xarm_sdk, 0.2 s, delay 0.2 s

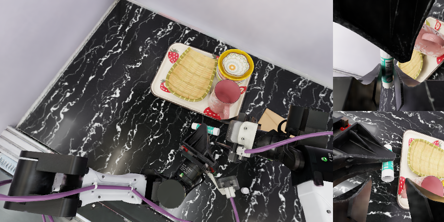R 322 -67 222, -7 89 -45, 93 22 29, 55. L 310 -30 204, 98 -19 7, -2 -43 -90, 19. Camera 148 1 766, 28 15 -95, 47 -88 0
right.set_servo_cartesian([321.6, -66.6, 222.1, 147.3, -57.4, 131.7])
right.set_gripper_position(537)
left.set_servo_cartesian([310.2, -29.5, 204.4, -85.6, -25.4, -103.0])
left.set_gripper_position(182)

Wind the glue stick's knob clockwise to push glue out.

right.set_servo_cartesian([321.5, -64.7, 224.1, 146.7, -58.4, 132.8])
right.set_gripper_position(534)
left.set_gripper_position(0)
